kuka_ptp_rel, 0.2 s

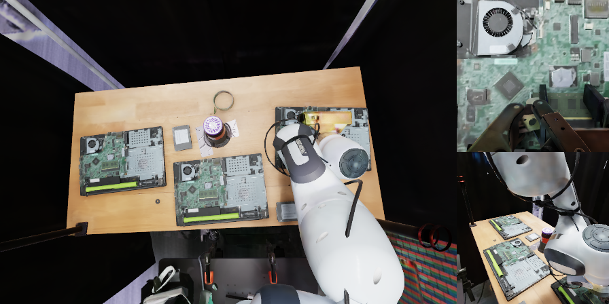R joints -17 37 6 -116 43 175 119, 649 -160 37, 40 3 -92, 10 -100 1, 45. Camera 424 58 861, 16 10 -98, 13 -99 -8

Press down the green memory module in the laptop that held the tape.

PTP_REL {A1 1.34, A2 -0.79, A3 -1.60, A4 0.13, A5 -0.81, A6 -1.39, A7 1.41}
GRIP(45.3)
